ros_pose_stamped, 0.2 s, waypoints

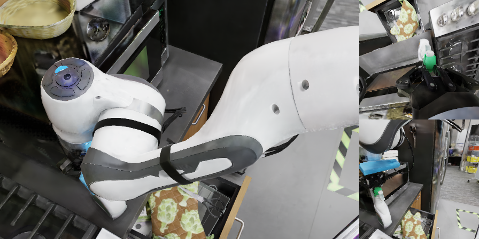R 540 374 261, 17 1 -98, -11 99 -1, 26. Camera 144 437 964, 44 -34 -83, -61 -79 0
pose: {position: {x: 0.5404, y: 0.3737, z: 0.2605}, orientation: {x: -0.054, y: 0.995, z: 0.001, w: 0.087}}
gripper: {position: 0.0260}

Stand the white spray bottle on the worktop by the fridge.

pose: {position: {x: 0.5379, y: 0.3631, z: 0.2927}, orientation: {x: -0.054, y: 0.995, z: 0.001, w: 0.087}}
gripper: {position: 0.0004}
